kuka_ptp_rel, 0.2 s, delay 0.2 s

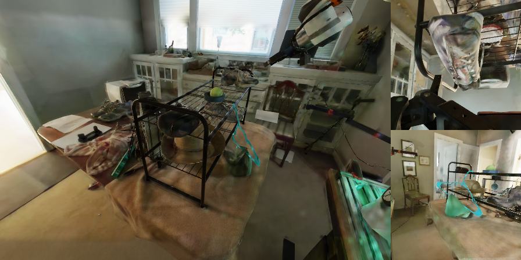R joints 5 5 -51 -115 63 148 -79, 538 -465 464, 75 -15 -64, 21 98 2, 89. Camera 403 548 591, 43 -74 -52, -85 -52 2

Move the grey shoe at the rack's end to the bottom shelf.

PTP_REL {A1 0.48, A2 0.18, A3 -0.51, A4 0.05, A5 0.11, A6 -0.18, A7 -0.07}
